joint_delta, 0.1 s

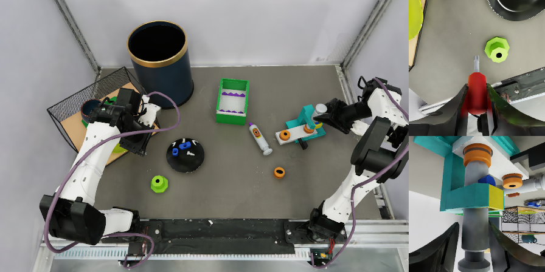R joints -25 110 87 -64 -30 92, 388 -361 129, 25 44 -86, -89 45 -3, 39. L joints -11 74 73 -74 3 13, 222 265 188, 25 -11 -96, -42 -91 -1, 22. Camera -157 31 965, 48 3 -87, 1 -100 -3

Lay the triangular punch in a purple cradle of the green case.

R490494485507467507499 L500500500500500500478
